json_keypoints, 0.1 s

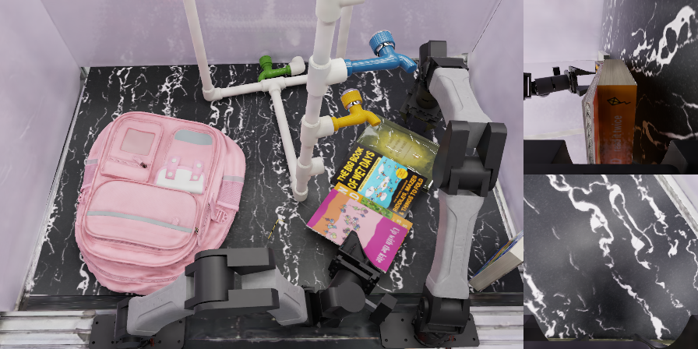R 510 -367 34, 31 -23 -92, -56 -83 2, 49. L 191 -159 40, 81 -56 -19, -15 12 -98, 30. Camera -175 17 953, 51 2 -86, 0 -100 -3
{"right": {"points": [473.3, -340.2, 145.2, 529.7, -338.6, 33.9, 491.2, -395.9, 34.9]}, "left": {"points": [94.4, -91.1, 62.7, 187.4, -155.8, 15.8, 194.7, -161.6, 64.9]}}

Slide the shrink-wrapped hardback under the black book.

{"right": {"points": [473.3, -340.7, 135.8, 527.9, -337.2, 23.5, 488.7, -394.1, 23.9]}, "left": {"points": [92.3, -91.3, 63.0, 187.4, -157.8, 30.8, 190.2, -160.2, 50.5]}}
